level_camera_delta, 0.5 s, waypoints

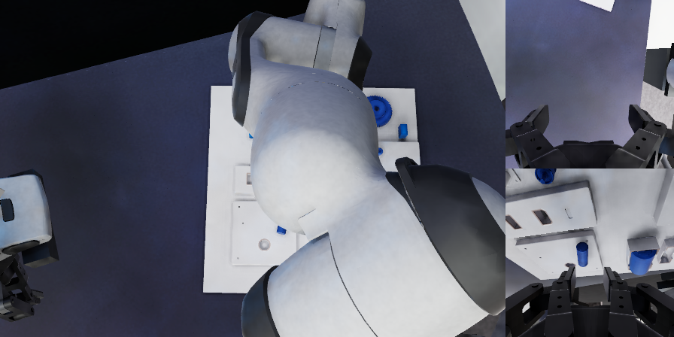R 72 915 224, -15 71 -69, 98 -1 -22, 32. L -273 686 85, 2 100 -2, 30 -3 -95, 85. Camera 990, 0 96 28, 100 0 0

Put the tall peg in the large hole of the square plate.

R491508501500502502501
